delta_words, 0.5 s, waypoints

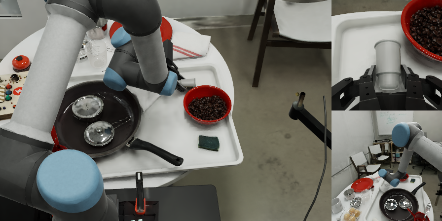R 54 1042 975, 68 74 -1, -1 0 -100, 37. Camera 1084, 0 77 63, 100 0 0

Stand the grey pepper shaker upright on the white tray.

R left 15 up 99 near 38 tipaway 8 ccw 7 tipleft 22 close 37
